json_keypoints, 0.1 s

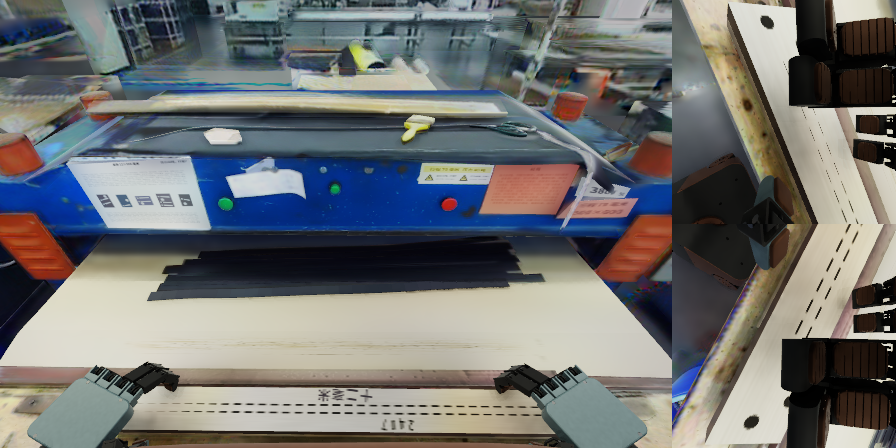R 281 -354 30, 6 1 -100, -100 0 -6, 84, tips -75 -61 117, -97 -157 118, -74 -171 114, -14 -81 62, 6 -92 53. L 287 344 31, 6 0 -100, 100 -1 6, 84, tips -76 65 114, -91 159 115, -68 173 112, -12 83 63, 8 92 54. Base. Camera 53 0 678, 78 -1 -63, 0 -100 0
{"right": {"points": [273.6, -355.1, 149.6, 332.4, -354.7, 32.7, 228.6, -354.2, 26.8], "thumb": [-75.0, -61.1, 116.5], "index": [-96.7, -156.9, 117.9], "middle": [-73.8, -170.8, 114.5], "ring": [-14.1, -81.5, 61.6], "little": [5.5, -92.0, 53.5]}, "left": {"points": [278.8, 344.4, 151.2, 338.2, 343.8, 34.8, 234.8, 344.7, 28.1], "thumb": [-76.3, 65.3, 113.8], "index": [-91.4, 159.3, 114.7], "middle": [-68.5, 173.4, 111.7], "ring": [-12.2, 83.2, 62.7], "little": [8.1, 92.3, 53.9]}, "base": [0.0, 0.0, 0.000]}

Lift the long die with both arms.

{"right": {"points": [280.8, -354.2, 153.3, 349.9, -354.7, 37.5, 227.1, -354.2, 29.6], "thumb": [-75.7, -57.1, 118.6], "index": [-103.0, -168.1, 115.1], "middle": [-79.7, -182.0, 111.3], "ring": [-14.1, -81.4, 61.5], "little": [5.5, -91.7, 52.7]}, "left": {"points": [287.6, 344.5, 154.7, 356.6, 343.0, 38.9, 234.0, 344.7, 31.0], "thumb": [-77.3, 61.5, 115.8], "index": [-96.9, 170.6, 112.2], "middle": [-73.5, 184.6, 108.6], "ring": [-12.2, 83.0, 62.4], "little": [8.1, 92.3, 53.8]}, "base": [-0.1, 0.0, 0.000]}
